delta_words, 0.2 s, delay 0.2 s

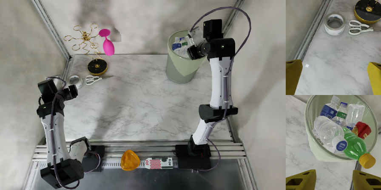R 269 560 581, 0 72 69, 88 -34 35, 42. L -413 713 435, -24 63 74, 95 0 31, 82. Camera 965, 1 87 50, 100 -1 0

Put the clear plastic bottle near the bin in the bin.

R right 6 up 19 away 18 tipaway 7 cw 11 tipleft 13 close 1 L right 0 tipaway 0 open 1
